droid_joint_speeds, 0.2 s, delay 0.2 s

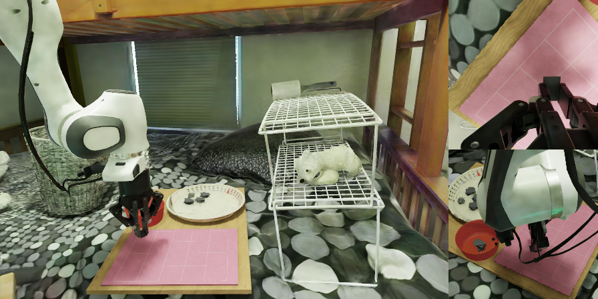R joints 45 12 -18 -151 17 164 92, 390 174 80, 1 3 -100, 99 14 2, 17. Camera 225 -512 488, 50 82 -29, 85 -53 -4

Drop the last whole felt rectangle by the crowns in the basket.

[-0.05, 0.56, 0.04, 1.03, 0.05, -0.49, 0.08, 1.00]
